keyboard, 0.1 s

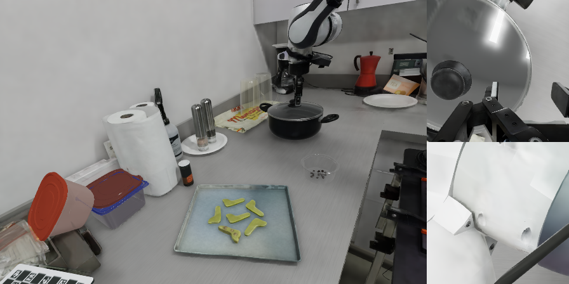R 311 305 879, 1 100 -1, -28 -1 -96, 65. Camera 488, -6 45 89, 99 13 0

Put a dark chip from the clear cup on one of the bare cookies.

> a1 f2 s11 q2 x42
